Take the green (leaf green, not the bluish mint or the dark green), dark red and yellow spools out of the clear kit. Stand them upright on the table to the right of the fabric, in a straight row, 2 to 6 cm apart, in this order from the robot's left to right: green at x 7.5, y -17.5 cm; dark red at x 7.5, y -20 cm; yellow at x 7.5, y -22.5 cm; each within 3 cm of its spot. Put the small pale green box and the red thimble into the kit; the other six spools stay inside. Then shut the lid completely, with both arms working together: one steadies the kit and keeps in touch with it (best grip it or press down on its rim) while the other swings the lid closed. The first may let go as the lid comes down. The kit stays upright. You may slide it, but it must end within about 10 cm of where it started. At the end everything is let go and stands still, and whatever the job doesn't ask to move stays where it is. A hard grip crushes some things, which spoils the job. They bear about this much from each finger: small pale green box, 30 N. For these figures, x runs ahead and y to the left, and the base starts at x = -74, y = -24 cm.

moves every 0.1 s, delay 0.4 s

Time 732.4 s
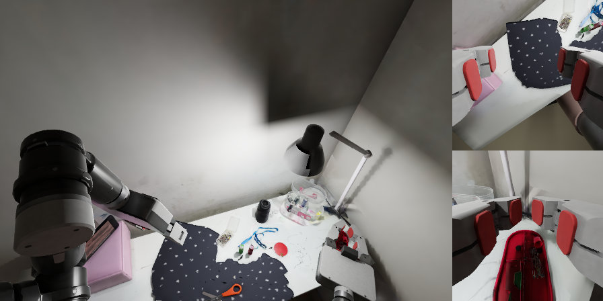C547 R611692337547529583587500451019e575621208 L455651314508598520593500463105e429604274 E500547

hold
hold
hold
hold
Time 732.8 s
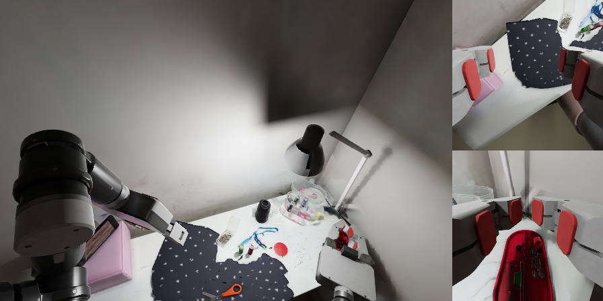C547 R611692337547529583587500451019e575621208 L455651314508598520593500463105e429604274 E500547

hold
hold
hold
hold
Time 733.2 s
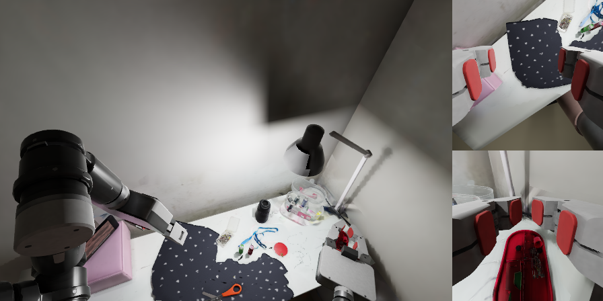C547 R611692337547529583587500451019e575621208 L455651314508598520593500463104e429604274 E500547

hold
hold
hold
hold
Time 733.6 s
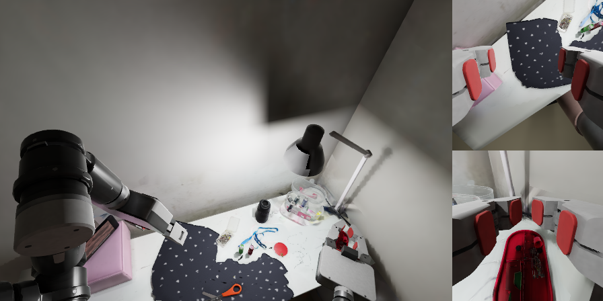C547 R611692337547529583587500451019e575621208 L455651314508598520593500463105e429604274 E500547

hold
hold
hold
hold
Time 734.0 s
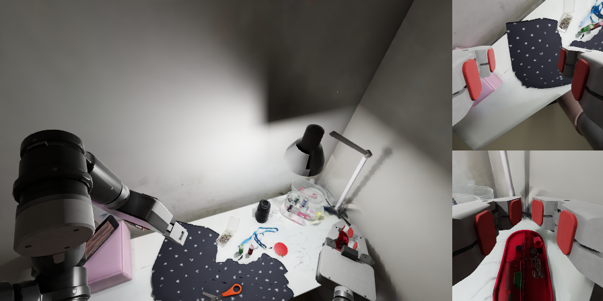C547 R611692337547529583587500451019e575621208 L455651314508598520593500463105e429604274 E500547

hold
hold
hold
hold
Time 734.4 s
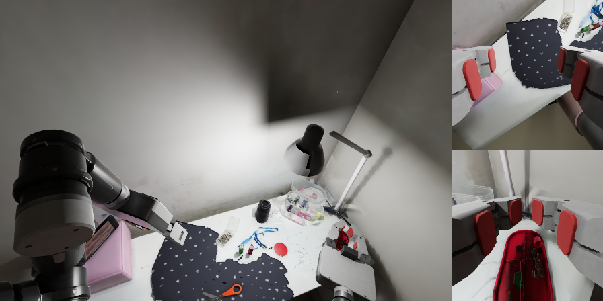C547 R611692337547529583587500451019e575621208 L455651314508598520593500463105e429604274 E500547

hold
hold
hold
hold
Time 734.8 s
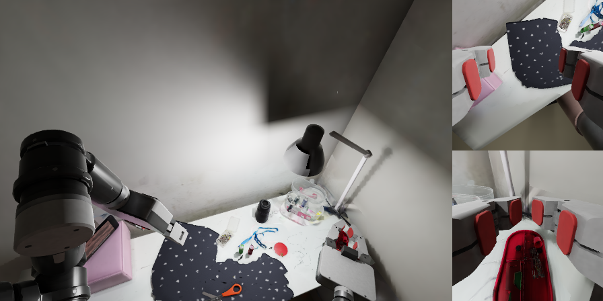C547 R611692337547529583587500451019e575621208 L455651314508598520593500463106e429604274 E500547

hold
hold
hold
hold
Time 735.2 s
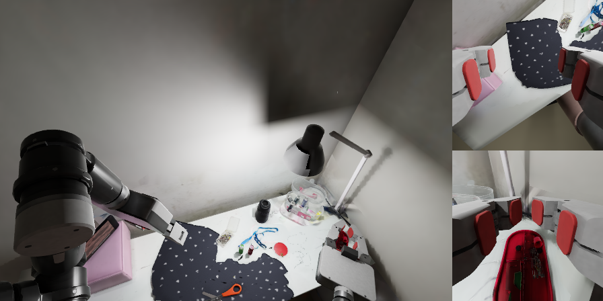C547 R611692337547529583587500451019e575621208 L455651314508598520593500463105e429604274 E500547

hold
hold
hold
hold
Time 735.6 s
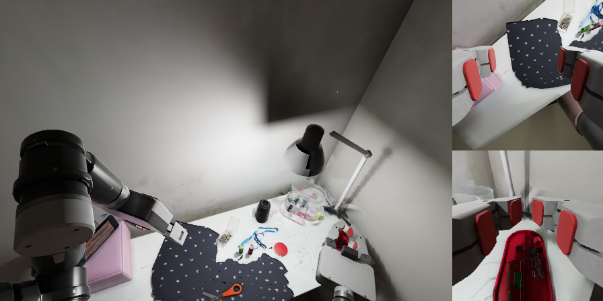C547 R611692337547529583587500451019e575621208 L455651314508598520593500463105e429604274 E500547

hold
hold
hold
hold
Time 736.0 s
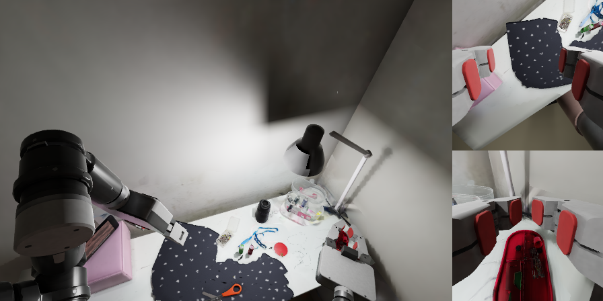C547 R611692337547529583587500451019e575621208 L455651314508598520593500463105e429604274 E500547

hold
hold
hold
hold
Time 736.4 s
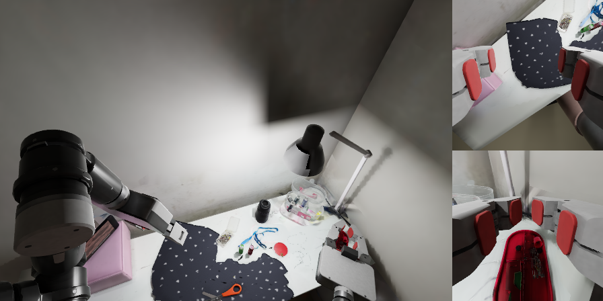C547 R611692337547529583587500451019e575621208 L455651314508598520593500463104e429604274 E500547

hold
hold
hold
hold
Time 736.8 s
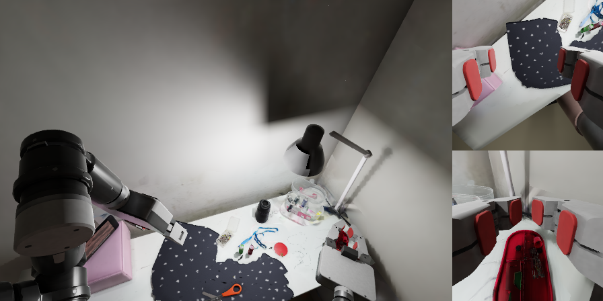C547 R611692337547529583587500451019e575621208 L455651314508598520593500463105e429604274 E500547

hold
hold
hold
hold
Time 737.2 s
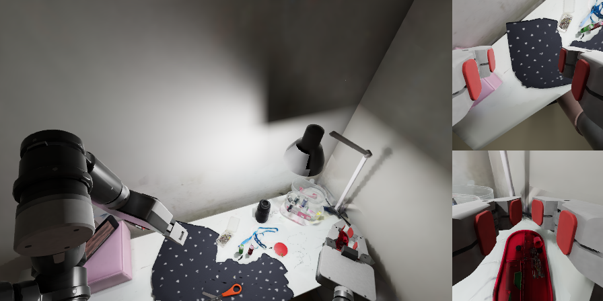C547 R611692337547529583587500451019e575621208 L455651314508598520593500463106e429604274 E500547

hold
hold
hold
hold
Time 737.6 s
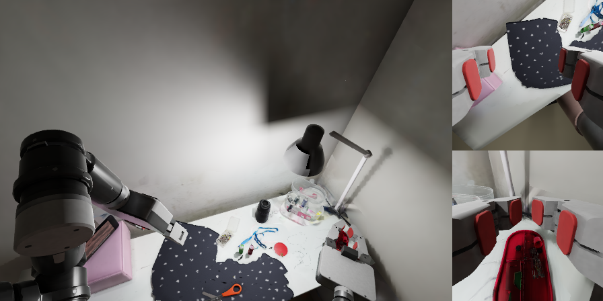C547 R611692337547529583587500451019e575621208 L455651314508598520593500463105e429604274 E500547

hold
hold
hold
hold
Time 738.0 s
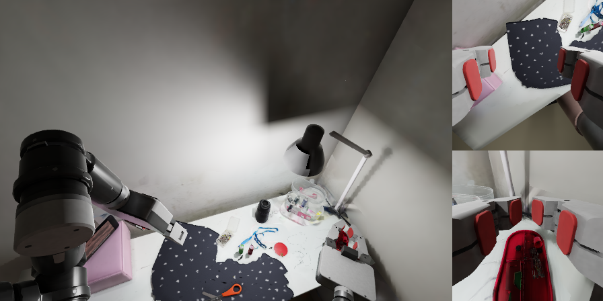C547 R611692337547529583587500451019e575621208 L455651314508598520593500463105e429604274 E500547

hold
hold
hold
hold
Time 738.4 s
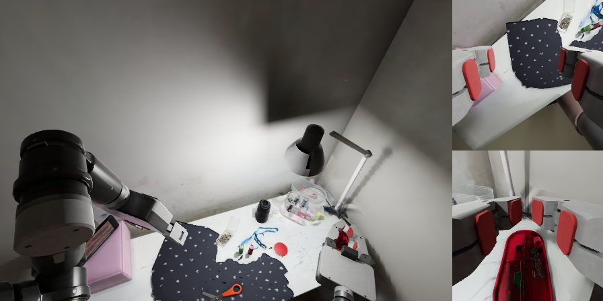C547 R611692337547529583587500451019e575621208 L455651314508598520593500463106e429604274 E500547

hold
hold
hold
hold
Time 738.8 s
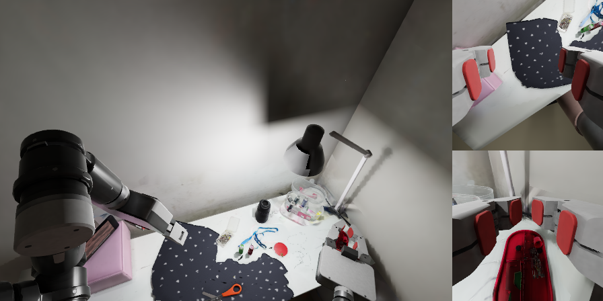C547 R611692337547529583587500451019e575621208 L455651314508598520593500463105e429604274 E500547

hold
hold
hold
hold
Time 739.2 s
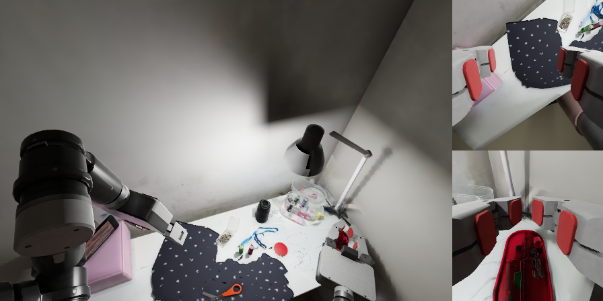C547 R611692337547529583587500451019e575621208 L455651314508598520593500463105e429604274 E500547

hold
R501503497502500500514
R503506495503500499514
R503508495502500498500
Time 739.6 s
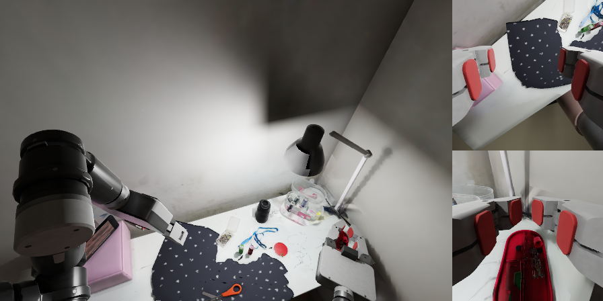C547 R611692337547529583587500451019e575621209 L455651314508598520593500463106e429604274 E500547

R503507496503500498500
R502506496503500498500
R502506497
R502505498501500499500
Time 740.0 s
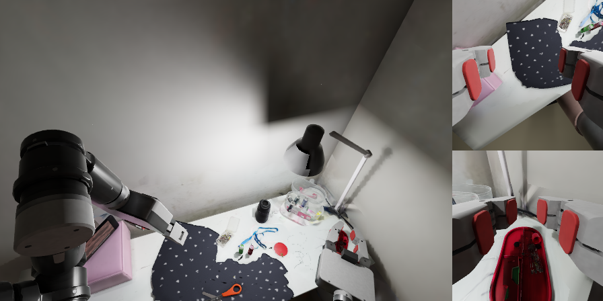C547 R611694335548527584587501450034e576622210 L455651314508598520593500463105e429604274 E500547

R502504498
R501505498501500500500
R501504498
R501504498501499499500
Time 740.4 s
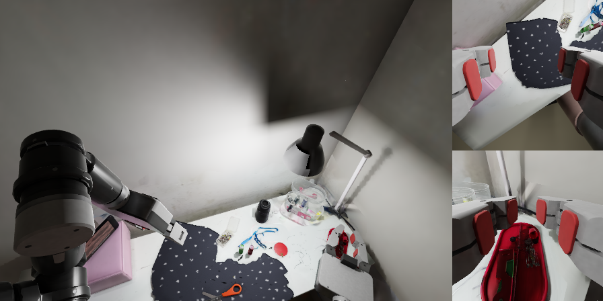C547 R612697334548523585587501450033e577624215 L455651314508598520593500463104e429604274 E500547

R501504498
R501504499
R501502500501500500500
R501502500e500502510
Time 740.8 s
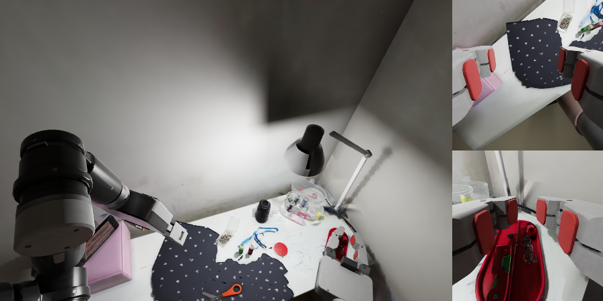C547 R612698333548521585587501450033e578624218 L455651314508598520593500463105e429604274 E500547

R501503500
R500503500
R500502500
R500502500
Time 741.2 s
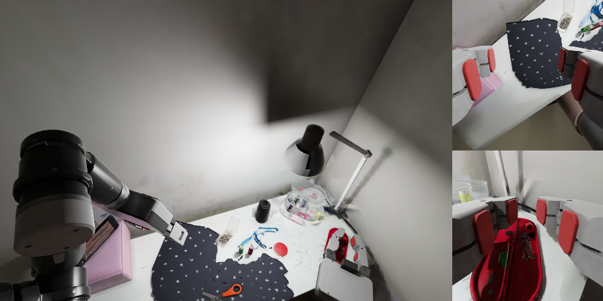C547 R613699332548520586587502451033e578625221 L455651314508598520593500463105e429604274 E500547

R500503500
R500502500
R500502500
R501502500
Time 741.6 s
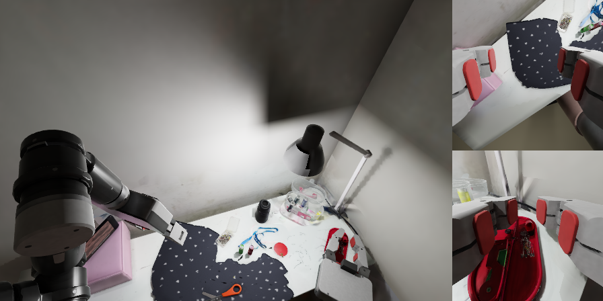C547 R613700332548520586587502451033e579626223 L455651314508598520593500463105e429604274 E500547

R501503500
R500502500e500501512
R500502500
Re498501509
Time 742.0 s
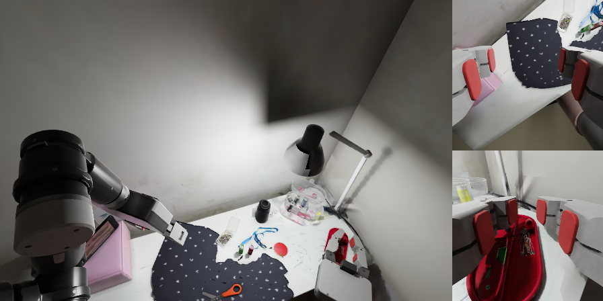C547 R613701332548520586587502451033e579626225 L455651314508598520593500463106e429604274 E500547

Re497500506
Re496500505
Re496500505
Re496500505
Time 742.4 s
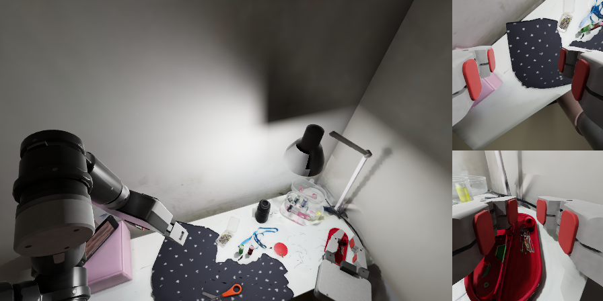C547 R613702332548520586587501451033e580626228 L455651314508598520593500463105e429604274 E500547

Re496500505
Re496500505
Re496500505
Re496500505
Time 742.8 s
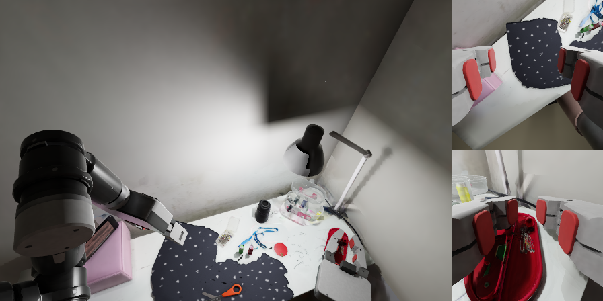C547 R613702332548520586587501451033e580626228 L455651314508598520593500463104e429604274 E500547

Re496500505
Re496500505
Re496500505
Re496500505
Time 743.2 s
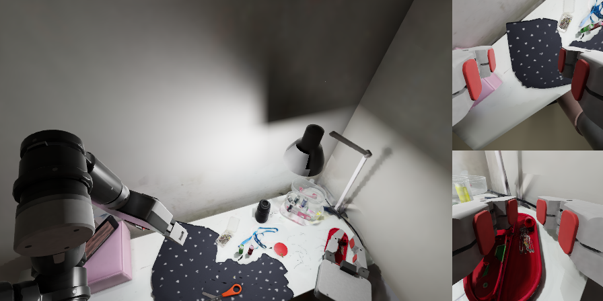C547 R613702332548519586587501451033e580626228 L455651314508598520593500463105e429604274 E500547

Re496500505
Re496500505
Re496500505
Re496500505
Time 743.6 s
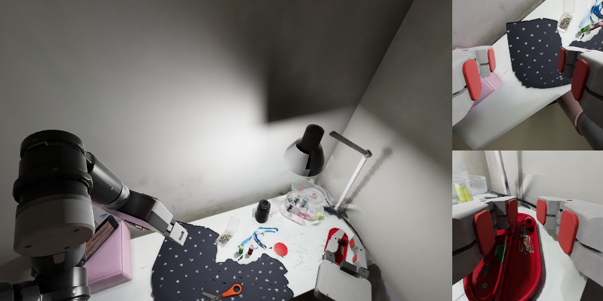C547 R613702332548519586587501451033e580626228 L455651314508598520593500463104e429604274 E500547

Re496500505
Re496500505
Re496500505
Re496500505
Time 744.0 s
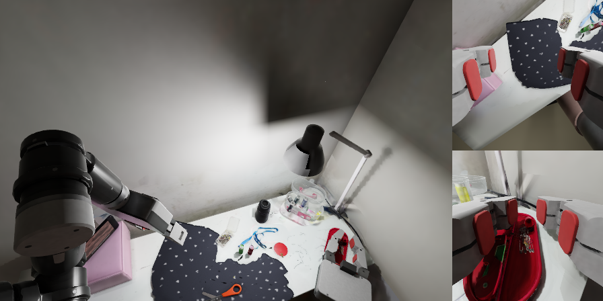C547 R613702332548519586587501451033e580626228 L455651314508598520593500463105e429604274 E500547

Re496500505
Re496500505
Re496500505
Re496500505
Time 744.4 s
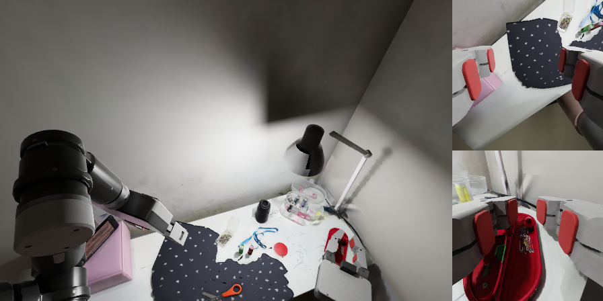C547 R613702332548519586587501451033e580626228 L455651314508598520593500463105e429604274 E500547

Re496500505
Re496500505
Re496500505
Re496500505
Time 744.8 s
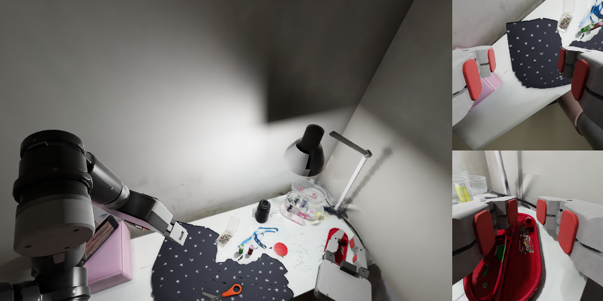C547 R613702332548519586587501451033e580626228 L455651314508598520593500463104e429604274 E500547

Re496500505
Re496500505
Re496500505
Re496500505
